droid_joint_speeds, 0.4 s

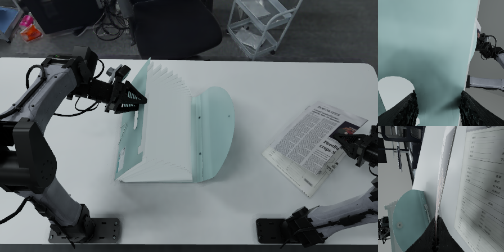R joints -60 105 66 -70 -62 -25, 265 -465 127, 69 57 -45, -30 -33 -89, 1. L joints -3 105 85 -68 62 -4, 336 145 196, -3 -88 -48, 1 -48 88, 42. Camera -33 15 809, 44 -2 -90, 0 -100 2

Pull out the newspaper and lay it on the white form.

[-0.10, 0.15, -0.08, 0.11, 0.05, -0.16, 0.83, 0.00, 0.00, 0.00, 0.00, 0.00, 0.00, 1.00]
